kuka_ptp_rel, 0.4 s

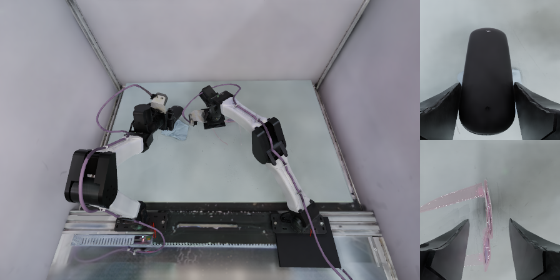R joints 37 146 132 -57 2 -67, 470 1 40, 29 18 -94, 92 21 32, 46. L joints -6 89 44 20 12 6, 430 228 127, 87 -30 -40, -32 -95 0, 61. Camera -122 12 854, 51 3 -86, 1 -100 -3

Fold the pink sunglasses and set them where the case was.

R: PTP_REL {A1 0.00, A2 -0.16, A3 -0.31, A4 0.15, A5 0.01, A6 0.01}
L: GRIP(19.5)
